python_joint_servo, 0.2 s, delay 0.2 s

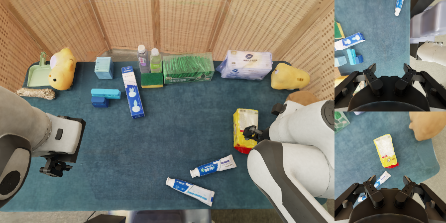R joints 8 -18 -19 -152 -12 139 -24, 412 -329 207, 7 -5 -100, -38 -93 2, 85. L joints 0 -40 -1 -154 0 113 44, 325 249 298, -3 1 -100, -100 0 3, 85. Camera 263 -20 831, 35 2 -93, 8 -100 1
right.servo_j([0.141, -0.313, -0.328, -2.659, -0.212, 2.423, -0.419])
right.gripper.move(0.085)
left.servo_j([0.005, -0.696, -0.014, -2.692, 0.007, 1.968, 0.773])
left.gripper.move(0.085)

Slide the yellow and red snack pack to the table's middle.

right.servo_j([0.167, -0.196, -0.378, -2.609, -0.220, 2.485, -0.632])
